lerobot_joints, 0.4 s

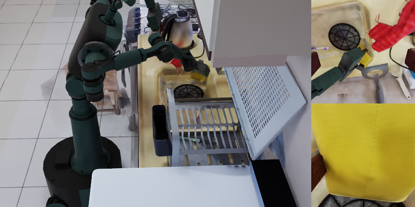R joints 30 115 104 46 21 12 -49, 726 95 -9, 40 47 -79, 78 -63 1, 70. L joints -98 81 33 -106 40 -61 -58, 503 139 229, 30 -5 -95, 19 98 1, 86. Base. Head 20 49. Camera 378 -1677 1270, 4 76 -64, 100 -5 0
{"right_j1.pos": 30.5, "right_j2.pos": 115.1, "right_j3.pos": 103.8, "right_j4.pos": 46.4, "right_j5.pos": 21.1, "right_j6.pos": 11.9, "right_j7.pos": -49.4, "right_grip.pos": 82, "left_j1.pos": -97.6, "left_j2.pos": 80.9, "left_j3.pos": 33.4, "left_j4.pos": -106.4, "left_j5.pos": 40.3, "left_j6.pos": -60.7, "left_j7.pos": -58.3, "left_grip.pos": 100, "forward.pos": 0.0, "left.pos": 0.0, "turn_left.pos": 0.0, "pan.pos": 20.1, "tilt.pos": 48.8}

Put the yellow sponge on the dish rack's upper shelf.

{"right_j1.pos": 38.5, "right_j2.pos": 114.8, "right_j3.pos": 98.1, "right_j4.pos": 52.8, "right_j5.pos": 27.6, "right_j6.pos": 18.7, "right_j7.pos": -50.5, "right_grip.pos": 75, "left_j1.pos": -97.5, "left_j2.pos": 80.8, "left_j3.pos": 33.4, "left_j4.pos": -106.5, "left_j5.pos": 40.3, "left_j6.pos": -60.7, "left_j7.pos": -58.3, "left_grip.pos": 100, "forward.pos": 0.0, "left.pos": 0.0, "turn_left.pos": 0.0, "pan.pos": 20.1, "tilt.pos": 48.8}
